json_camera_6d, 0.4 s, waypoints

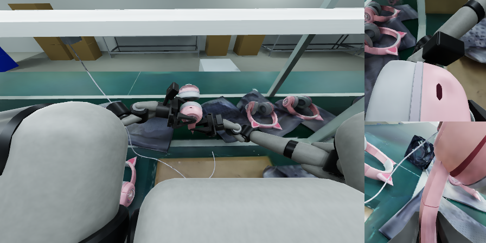R 45 27 510, -99 11 -12, -13 -96 23, 13. L 38 -27 439, 98 13 17, 2 74 -67, 62. Base. Camera 552, 0 -69 -72
{"right": {"position": [0.045, 0.027, 0.510], "rotation": [0.088, -0.246, -0.965, -0.133, -0.963, 0.233], "gripper": 0.013}, "left": {"position": [0.038, -0.027, 0.439], "rotation": [0.213, -0.656, -0.724, 0.023, 0.744, -0.668], "gripper": 0.062}, "base": [0.000, 0.000, 0.000]}

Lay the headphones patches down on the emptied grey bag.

{"right": {"position": [0.045, 0.027, 0.510], "rotation": [0.088, -0.247, -0.965, -0.133, -0.963, 0.234], "gripper": 0.045}, "left": {"position": [0.038, -0.028, 0.439], "rotation": [0.210, -0.655, -0.726, 0.019, 0.745, -0.667], "gripper": 0.045}, "base": [0.000, 0.000, 0.000]}
